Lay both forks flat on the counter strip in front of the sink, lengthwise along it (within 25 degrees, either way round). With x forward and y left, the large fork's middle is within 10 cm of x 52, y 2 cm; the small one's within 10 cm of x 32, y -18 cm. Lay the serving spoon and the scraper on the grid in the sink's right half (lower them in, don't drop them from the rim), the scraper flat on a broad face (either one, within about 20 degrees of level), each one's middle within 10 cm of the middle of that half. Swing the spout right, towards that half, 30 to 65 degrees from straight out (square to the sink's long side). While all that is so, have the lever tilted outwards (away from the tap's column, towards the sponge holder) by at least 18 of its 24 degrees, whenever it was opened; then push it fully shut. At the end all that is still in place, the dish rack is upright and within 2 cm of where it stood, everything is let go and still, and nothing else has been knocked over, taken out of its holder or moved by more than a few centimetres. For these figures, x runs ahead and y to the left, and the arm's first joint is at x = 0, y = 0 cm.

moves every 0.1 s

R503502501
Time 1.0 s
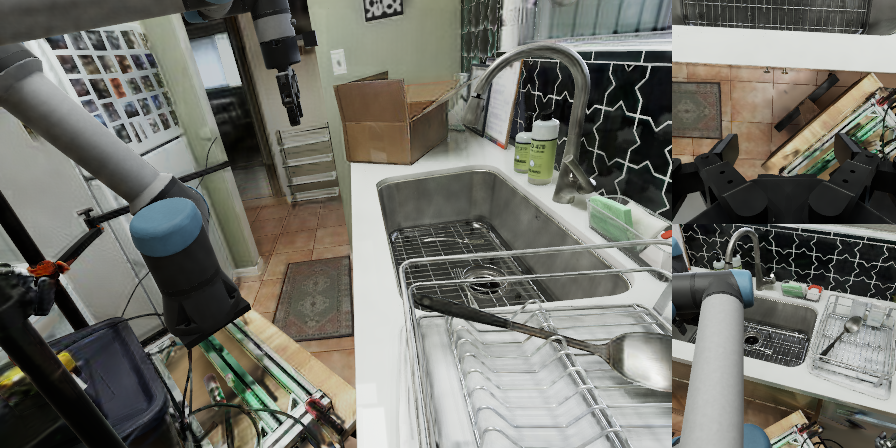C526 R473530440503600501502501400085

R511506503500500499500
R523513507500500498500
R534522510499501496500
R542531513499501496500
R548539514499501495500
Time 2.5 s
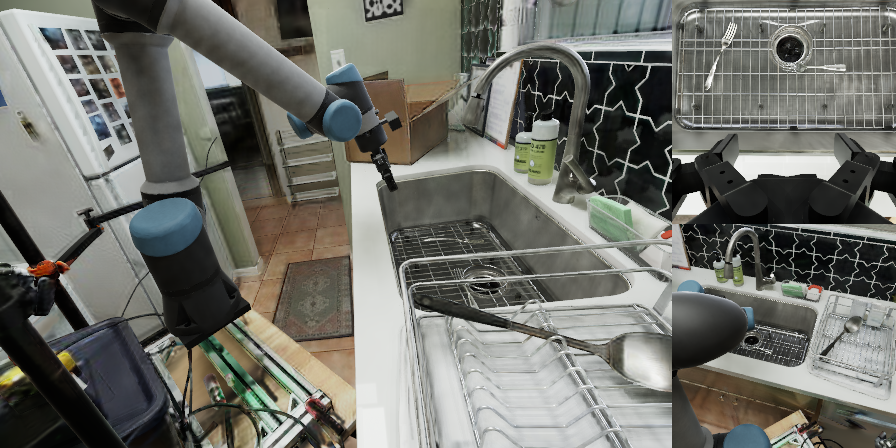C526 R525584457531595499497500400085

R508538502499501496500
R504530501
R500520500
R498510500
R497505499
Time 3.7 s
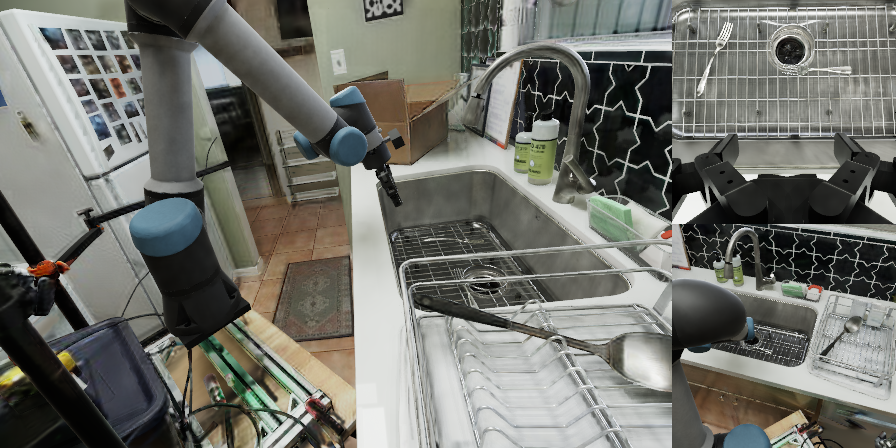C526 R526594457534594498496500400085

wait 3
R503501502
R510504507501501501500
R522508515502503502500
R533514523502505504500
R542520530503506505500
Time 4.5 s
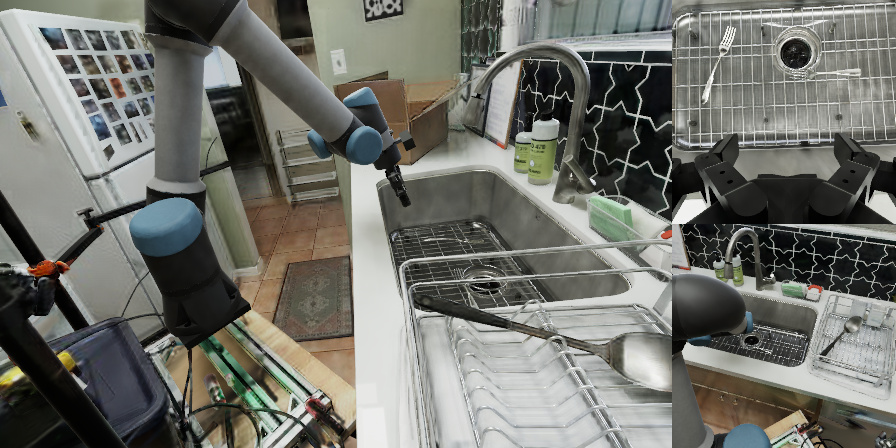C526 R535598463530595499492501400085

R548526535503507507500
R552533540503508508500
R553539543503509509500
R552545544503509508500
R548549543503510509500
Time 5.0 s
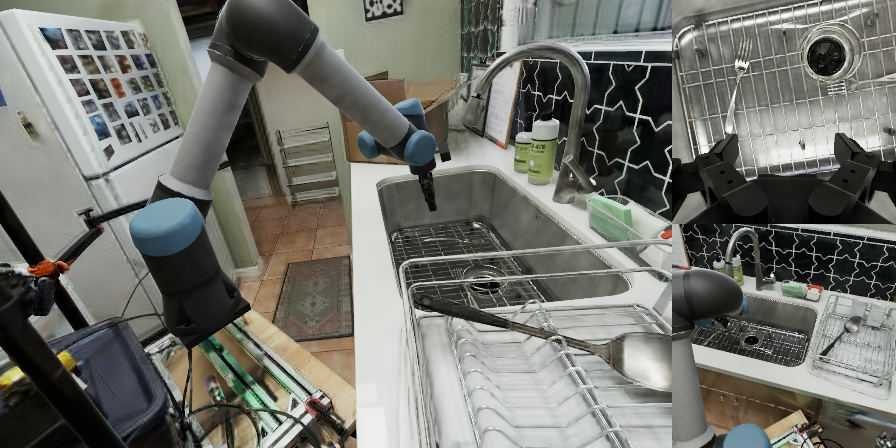C526 R557614481518598500478504402085

R543553542502510509500
R537555539502510509500
R531555536501509508500
R525552532501509507500
R519547527500508507500
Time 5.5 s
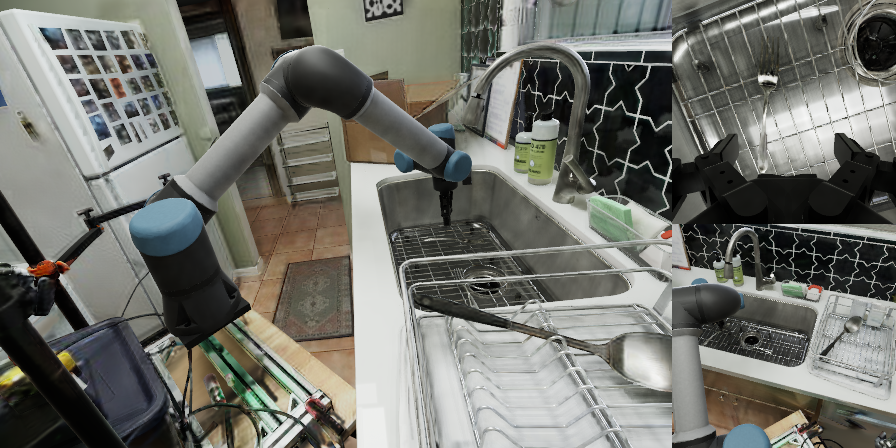C526 R572639497505600500464502407085

R513539521500507506500
R509530516500505504500
R505519510501503502500
R502509505
R500502502
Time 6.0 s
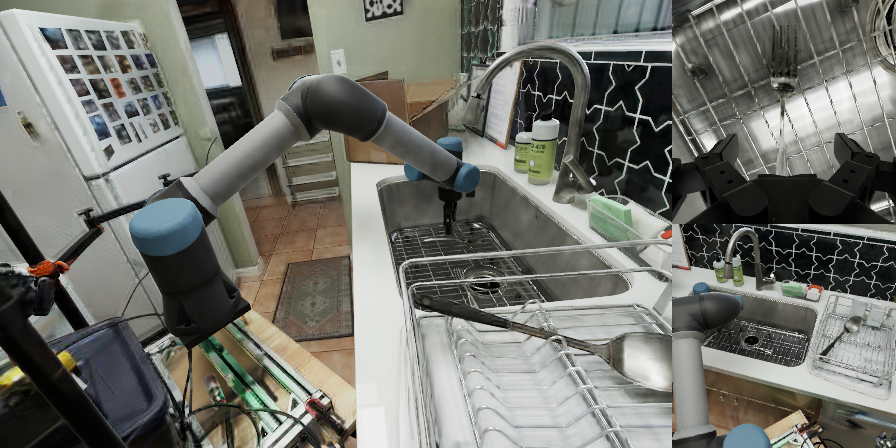C526 R575649502500600500458500409085

hold
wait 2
R501510502500501500500
R502529502500503500500
R502537502500504500500
R501525501
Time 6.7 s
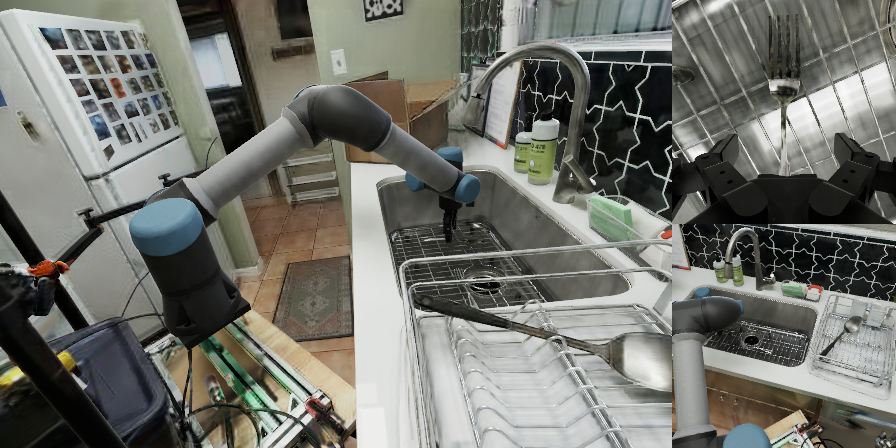C526 R576658502500600500455500411085

R500508501
hold
hold
hold
R501499501500500500460
R501500501500500500460
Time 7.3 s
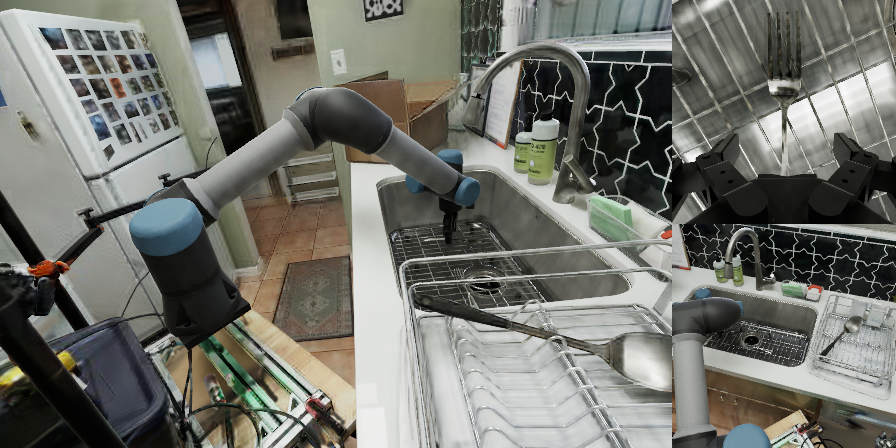C526 R576659502500600500455500411076

R500500500500500500460
R499501500500500500460
R500500500500500500460
R501499500500500500460
R500499500500500500471
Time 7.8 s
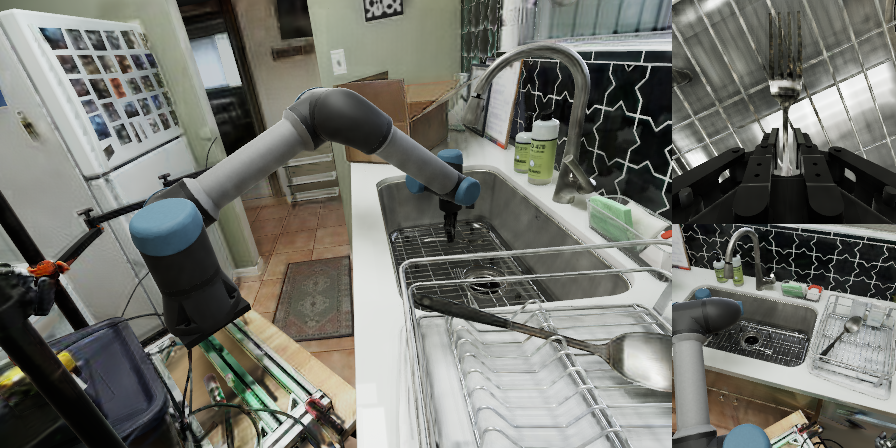C526 R576659502500600500455500411010

R500500500500500500486
R500500500500500500495
R500500499500500500495
R500500499500500500495
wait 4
R499488499
R498477499
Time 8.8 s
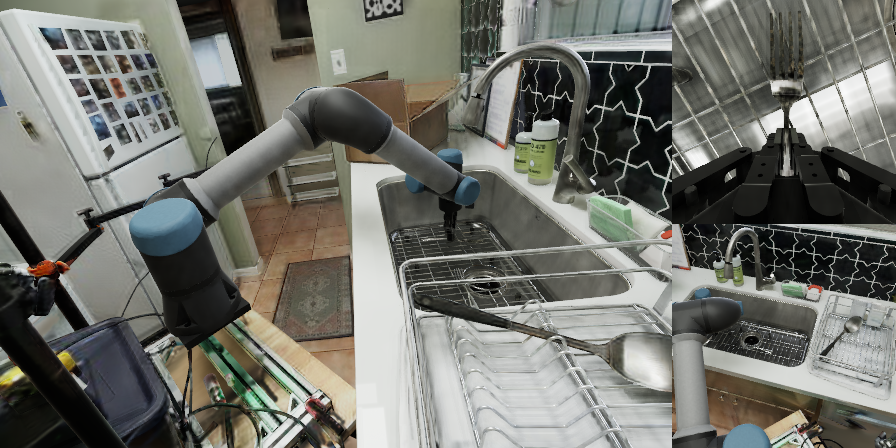C526 R575657502500600500455500411005

R490460496500505500495
R484451494500511500495
R476443491500517500495
R473442491500518500495
R469442491500519499495
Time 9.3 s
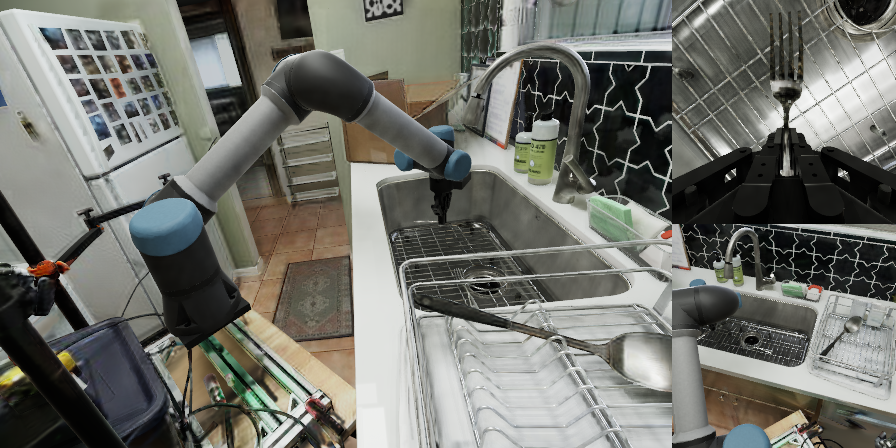C526 R566636498499600500438499422005

R468441491500519499495
R468441491500520499495
R469440490501519500495
R469442490501519499495
R468442490500519499495
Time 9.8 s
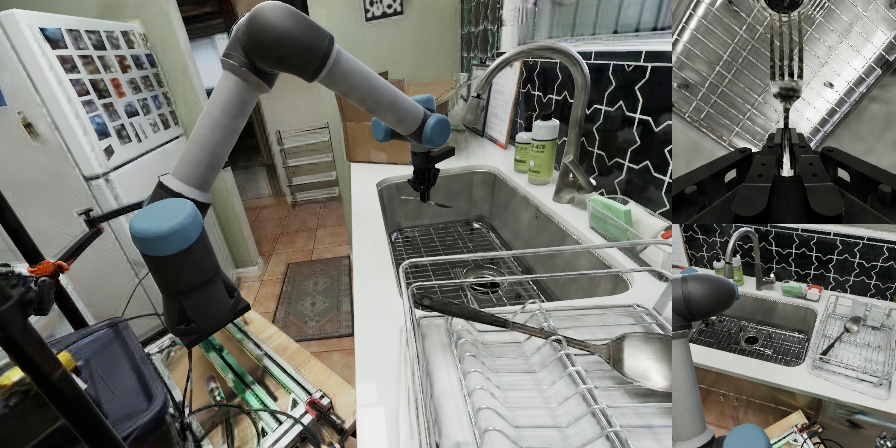C526 R553613494499600500419499441005

R471446491500518499495
R473449492500517500495
R484469495500510500495
R492485499500504500495
R499498501
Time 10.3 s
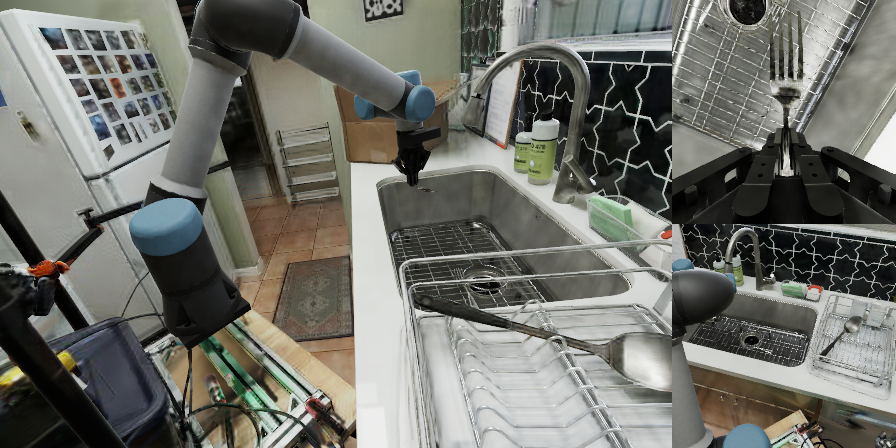C526 R544596491499600500409499459005

R500498501
R500498501
R500498501
R500498501
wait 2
R495500499500502500495
R482504495500507500495
R462508489500514500495
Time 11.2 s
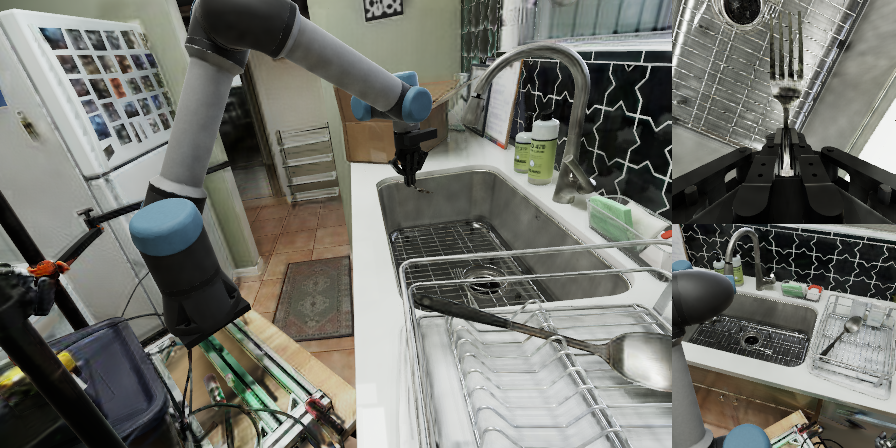C526 R540597490499600500407499464005

R445511482500519499495
R433513477500522499495
R430514475500523500495
R433513475500522500495
R444511478500518500495
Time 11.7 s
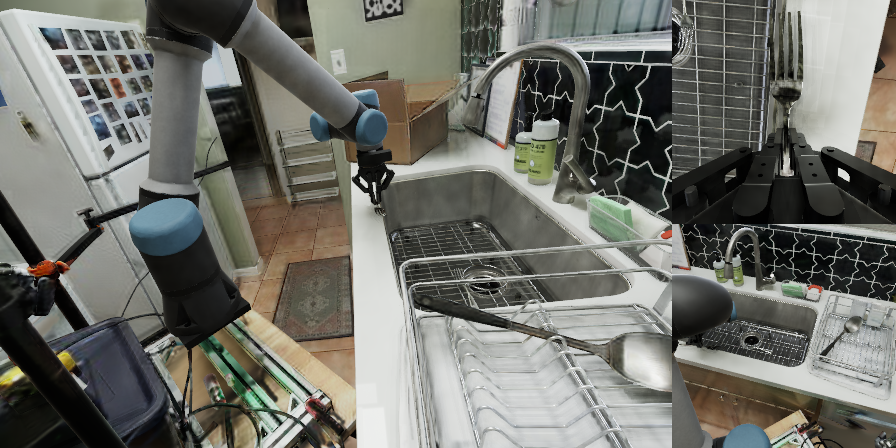C526 R511603479500600500400500496005

R462507484500512500495
R483503493500506500495
R495501498
hold
hold
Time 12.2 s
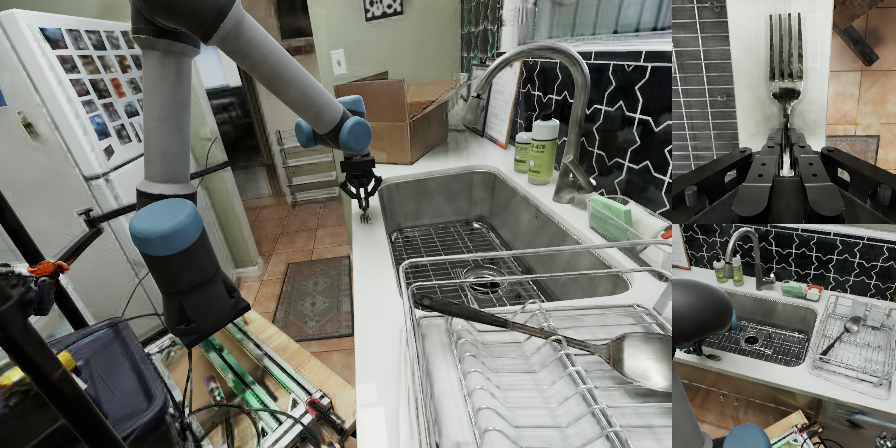C526 R504604476500600500400500504005

hold
hold
R500500500500500500529
R500500500500500500529
R500500500500500500529
R500500500500500500517
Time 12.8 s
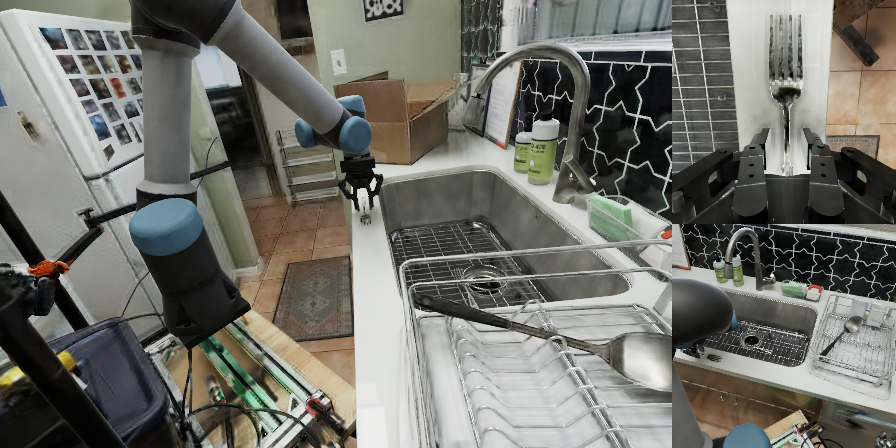C526 R504604476500600500400500504032

R500500500500500500505
hold
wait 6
R502489499
R504478498
R512465492
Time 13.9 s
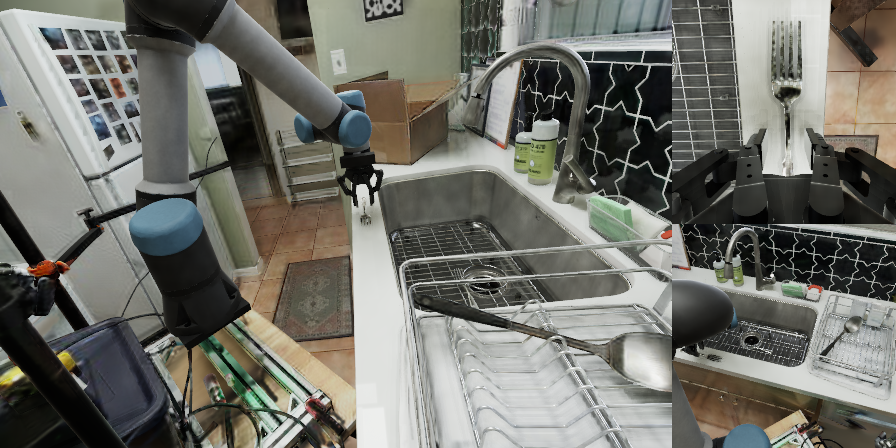C526 R504599476500600500400500504034

R520462487
R517473489
R509488496
R502498500
R502499500
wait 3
R509504498
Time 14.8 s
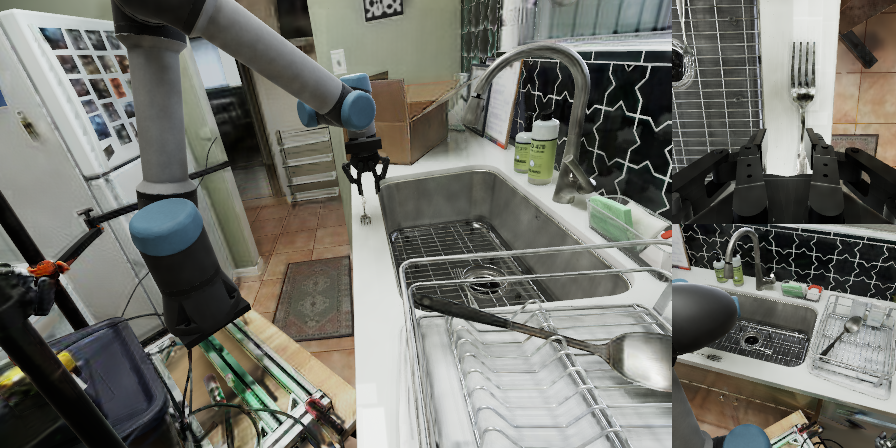C526 R509591473500600500400500504034

R530518492
R559539482
R584562469
R596579454
R596592441
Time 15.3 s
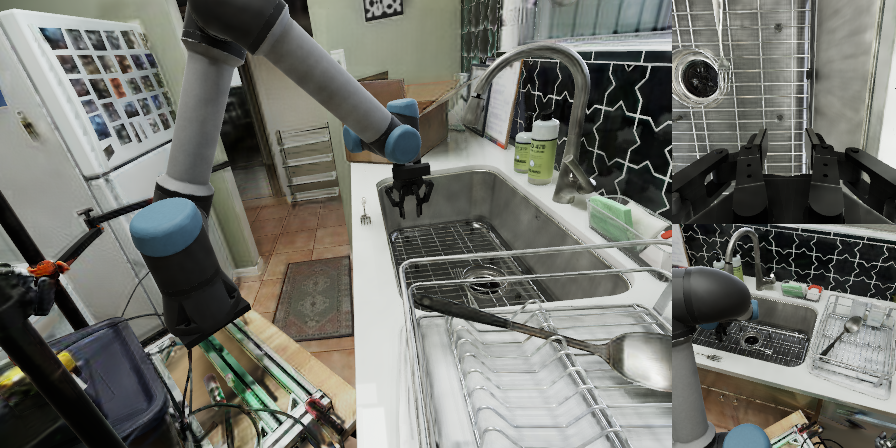C526 R540614461500600500400500504034

R585597432
R568594431
R548580440
R528554459
R511526481
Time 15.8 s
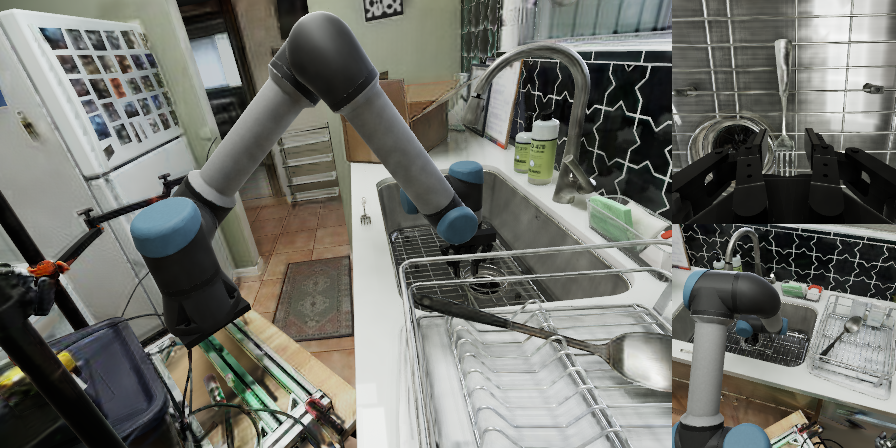C526 R565647436500600500400500504034

R502508495
R499502500
R499502500
R498503500
R498502500
R499502500
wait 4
R500510500
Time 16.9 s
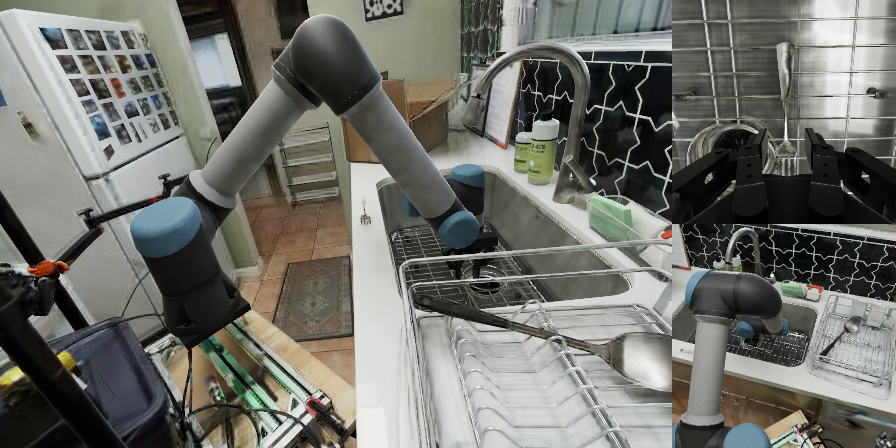C526 R565649435500600500400500504034

R500529500
R500537500
R500525500
R501508500
hold
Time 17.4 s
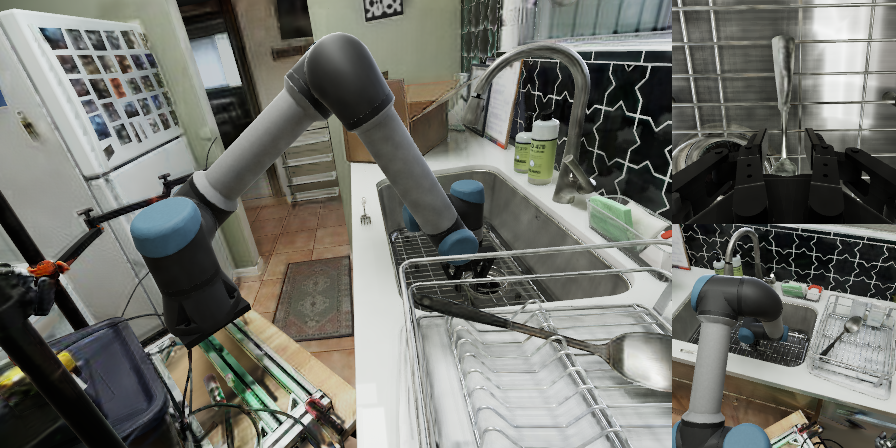C526 R565659435500600500400500504034

hold
hold
R501499500500499500466
R501500500500499500466
R501500500500500500467
R501500500500500500482
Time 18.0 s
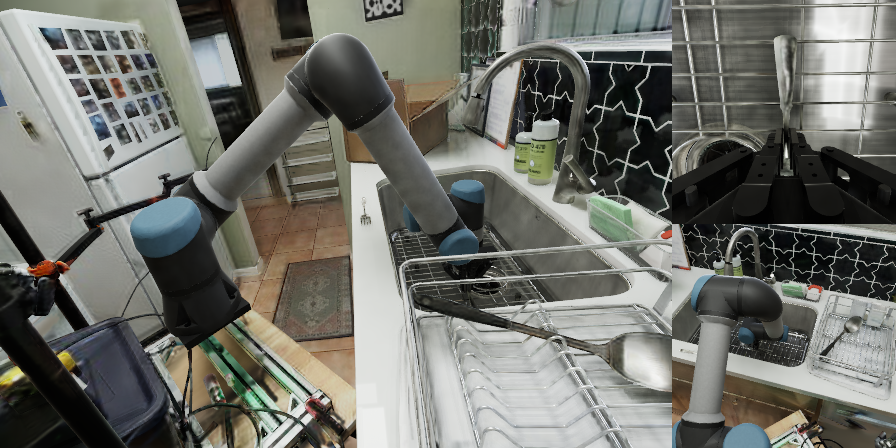C526 R565659435500600500400500504005

R500499500500500500495
R500500500500500500495
R500500500500500500495
hold
hold
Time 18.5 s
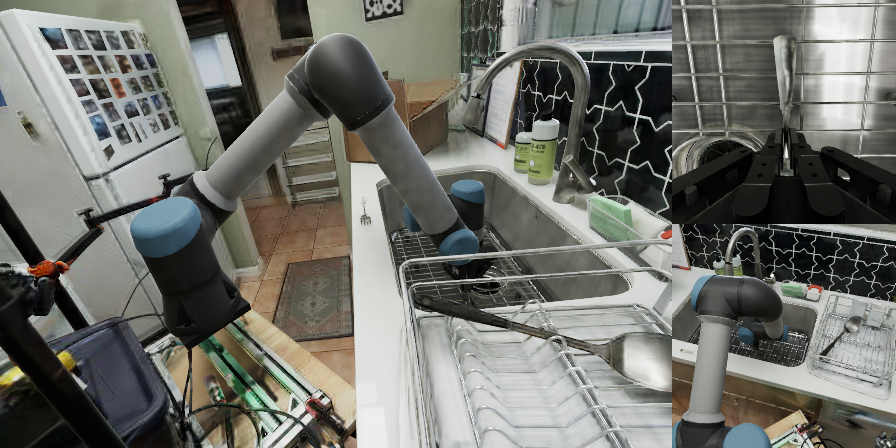C526 R565659435500600500400500504005

hold
hold
R499489500
R497478499
R489463495
R481456490
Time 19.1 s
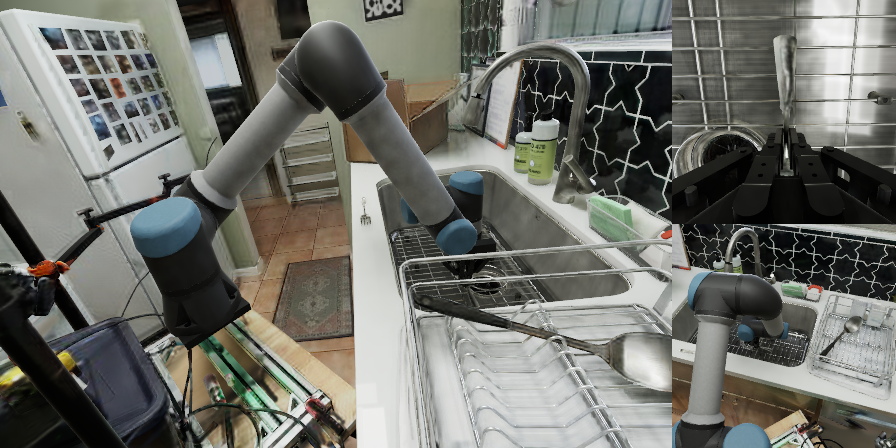C526 R564653434500600500400500504005

R471451486
R466451483
R462451482
R463451481
R463451482
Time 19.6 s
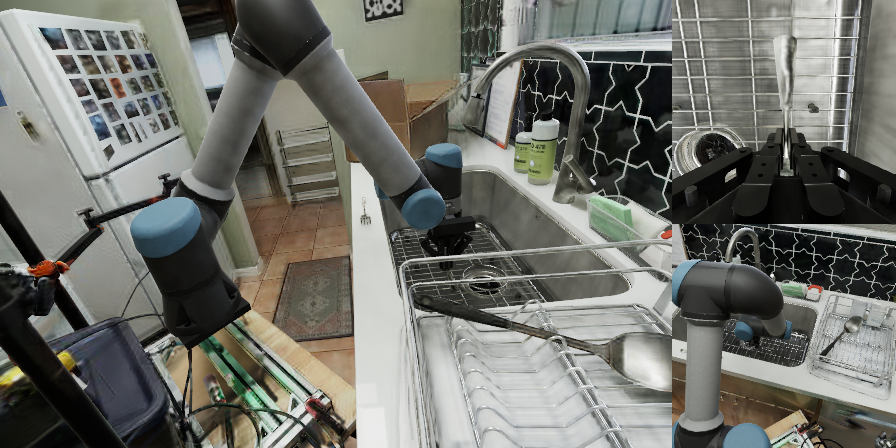C526 R547630426499600500400499504005

R462451482
R462451482
R462451482
R462451482
R462452482
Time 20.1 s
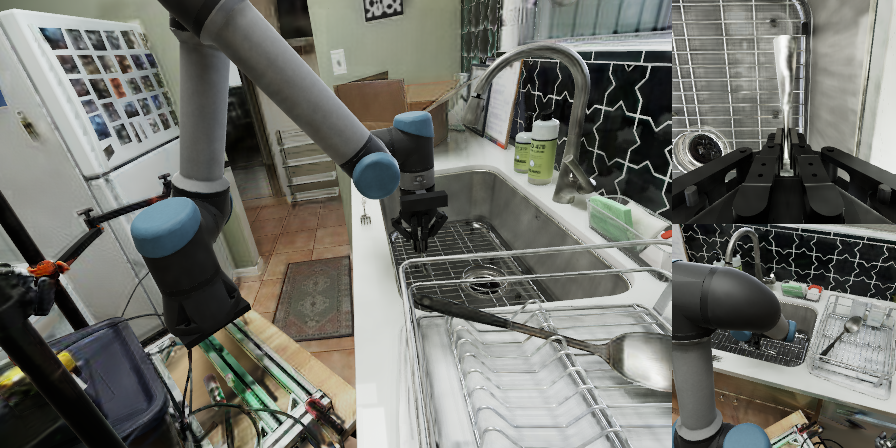C526 R530608418500600500400500504005

R465455483
R467459484
R480475491
R491489496
hold
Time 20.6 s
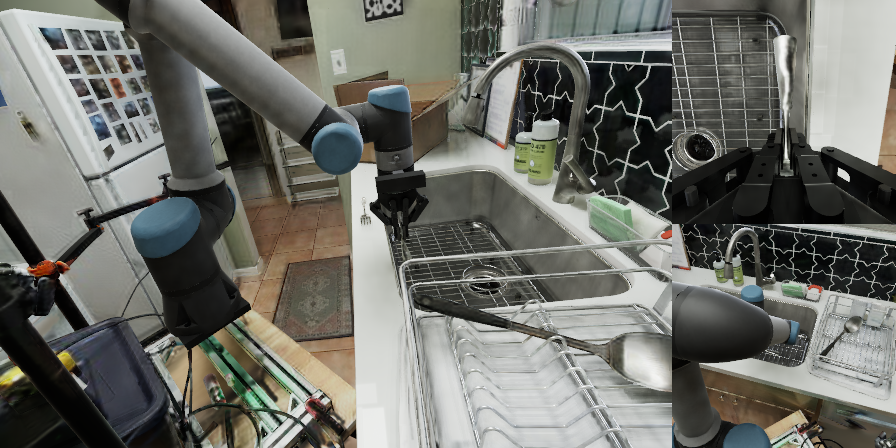C526 R520596413500600500400500504005

hold
R488505493
R462517479
R437526468
R440524473
R467512486
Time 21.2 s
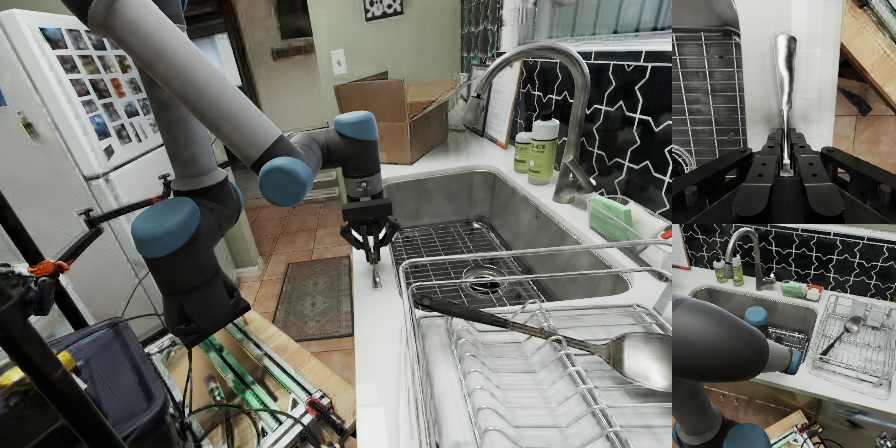C526 R502604404500600500400500504005

R492503497
hold
hold
hold
R500499500500501500529
R500499500500501500529
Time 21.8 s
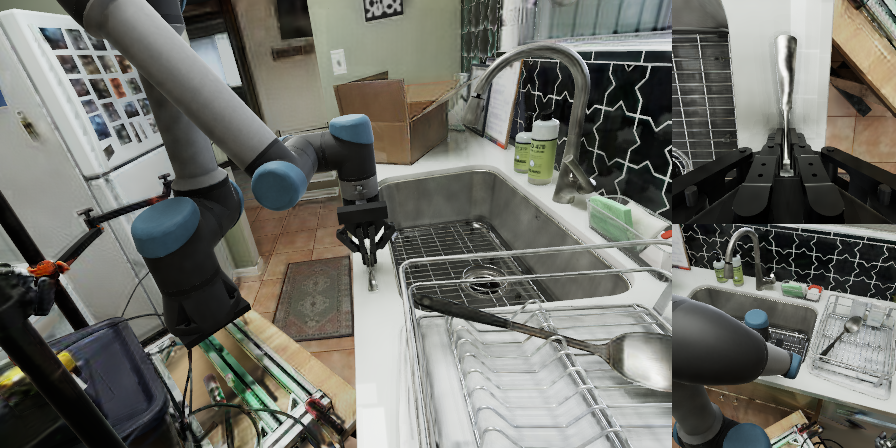C526 R501604404500600500400500504011

R500499500500501500529
R501500500500500500517
R501500500500500500505
hold
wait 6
R501490498
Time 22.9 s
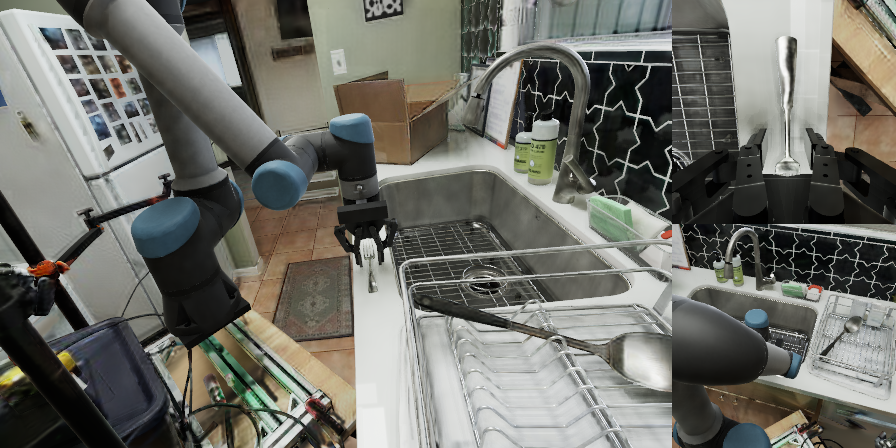C526 R501604404500600500400500504034

R502479496
R508467487499493500500
R513463479499486500500
R520460470498480500500
R522460466499479500500
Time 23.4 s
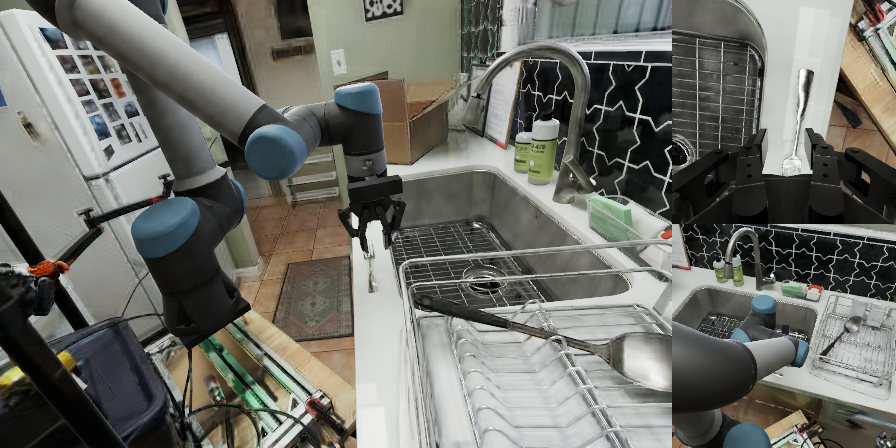C526 R505591398499600499400499490034

R524461464498479501500
R523461464499479501500
R523461464498479501500
R522460464498478500500
R523461464498478501500
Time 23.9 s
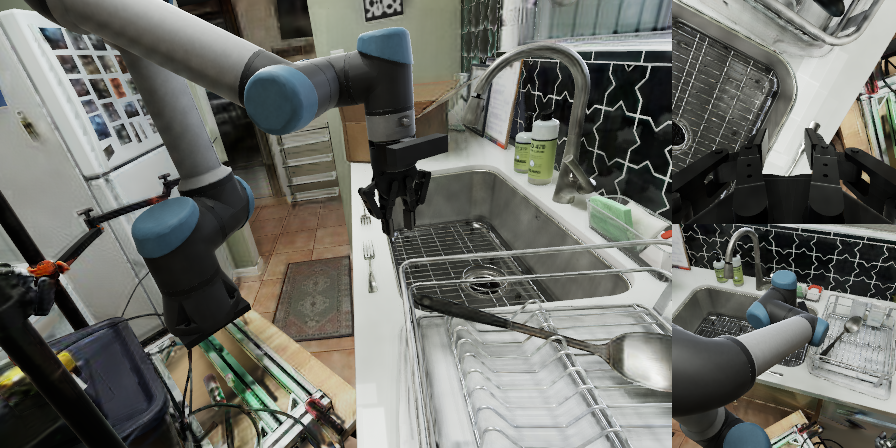C526 R516572380499600496411497455034

R523461464498479501500
R523461463499479501500
R522461463498479501500
R522462463499478501500
R523463464498479501500
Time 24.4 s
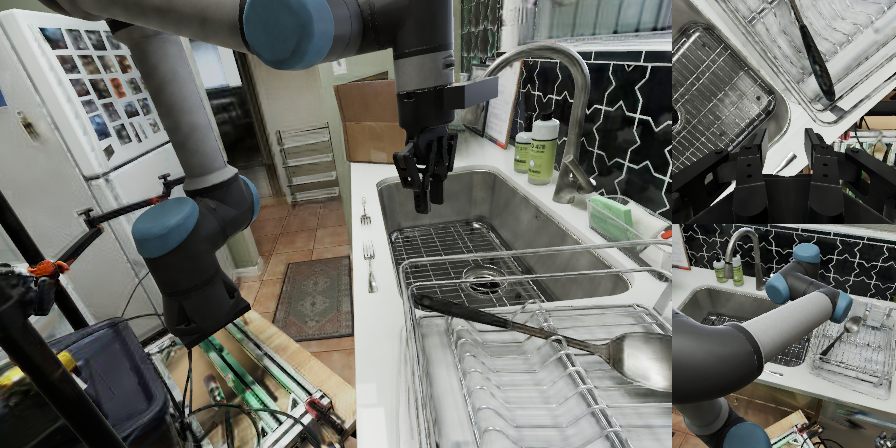C526 R527554364499600493431494428034

R521466466499480501500
R519468469498482501500
R511481481499489501500
R505493491500496500500
R500502499
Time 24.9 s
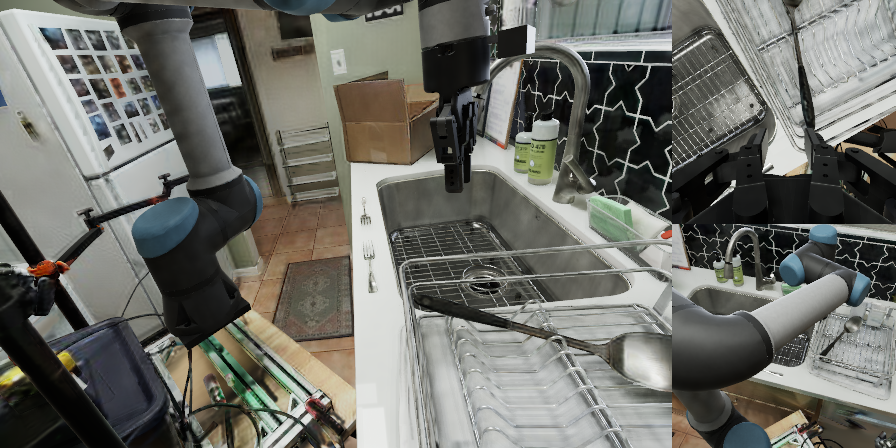C526 R533544355500600491446493416034

hold
hold
hold
R503512493502499501500
R513539478506495500500
R522573460512491499500
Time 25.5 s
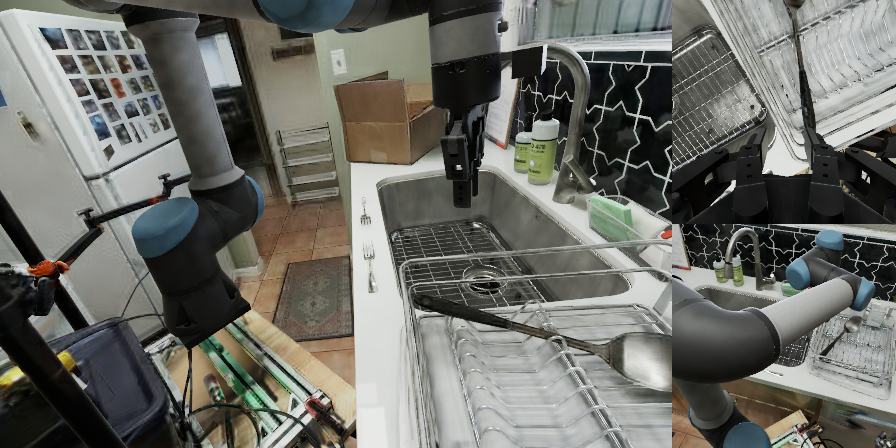C526 R536552350500600496449497414034

R523595449515488496500
R516593451515489495500
R507567465510492495500
R502532484505497498500
R500509496
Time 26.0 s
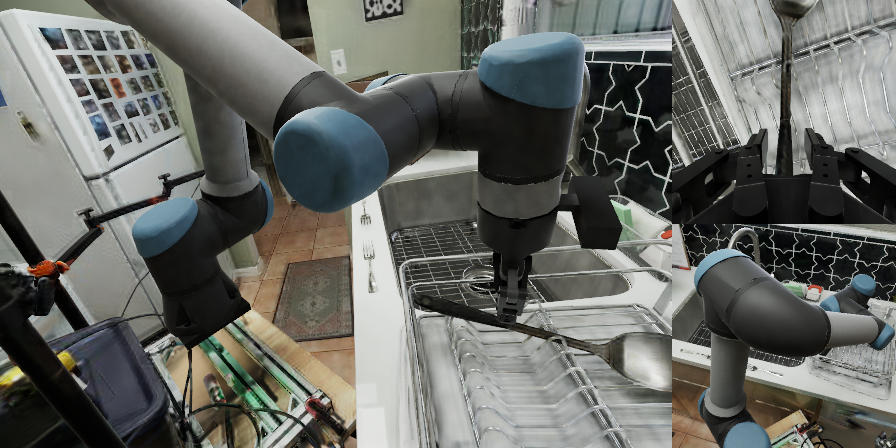C526 R541582335505599512460514409034

hold
hold
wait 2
R501512501
R502533504
R502541506
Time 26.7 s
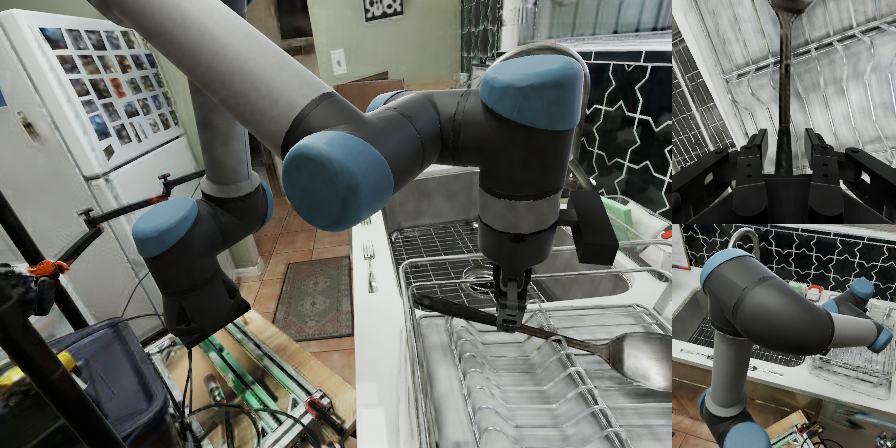C526 R542588335505599512460514409034

R501528505
R500509503
hold
hold
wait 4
R500500500500500499466
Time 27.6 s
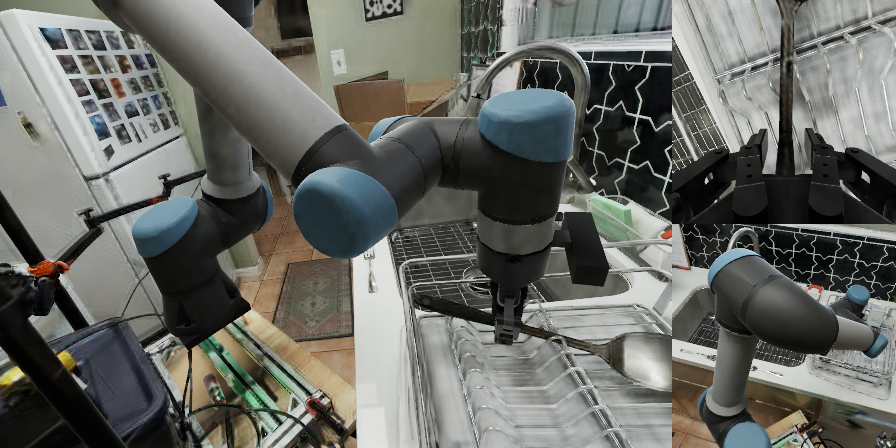C526 R542593336505599513460514409033

R501500500500500499466
R500499500500500500467
R500499499500500500482
R500499499500500500487
R501499499500500500487
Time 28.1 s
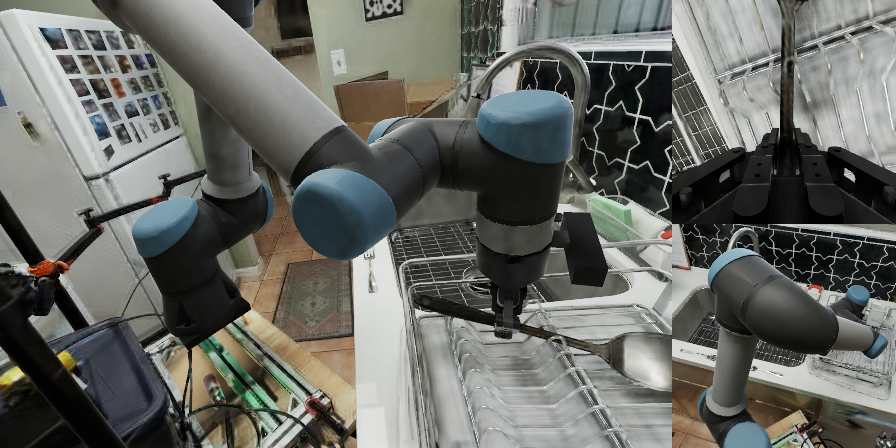C526 R542593336505599513460514409013

R500499499500500500487
hold
hold
hold
hold
R499489500
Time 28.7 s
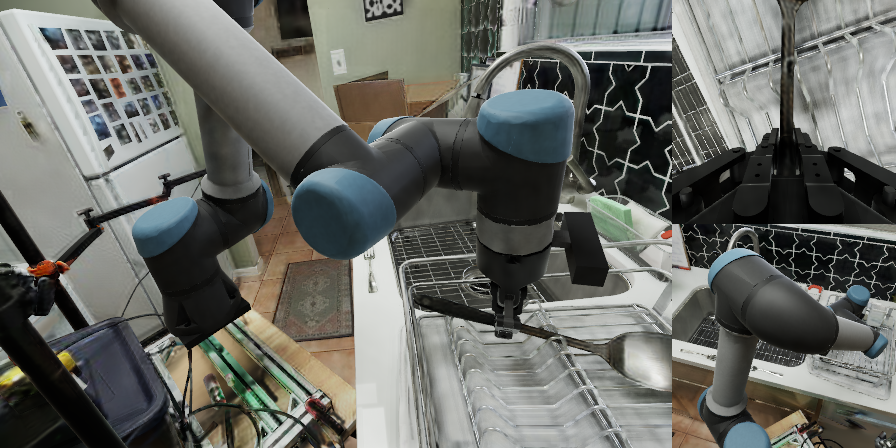C526 R542593336505599513460514409013

R499479501
R499461500
R500452500
R501442502
R501440505
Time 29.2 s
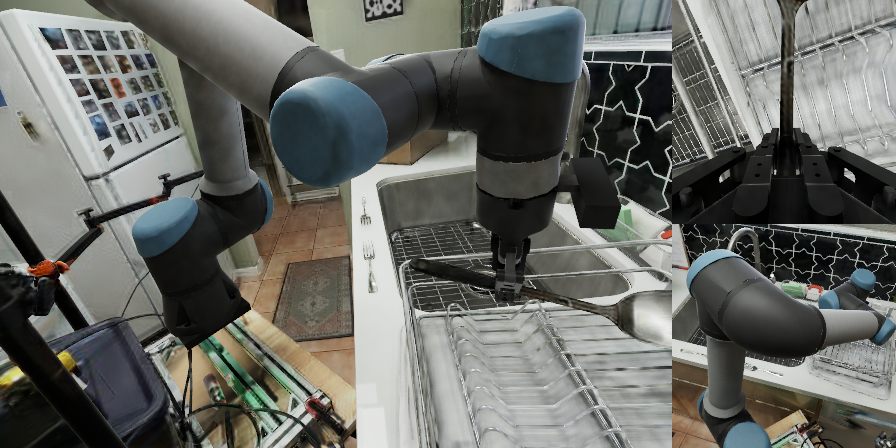C526 R542574337505599513460514409013

R503441515498501500490
R505445525496502501490
R508450536494503502490
R508453540493503502490
R508458540494503502490
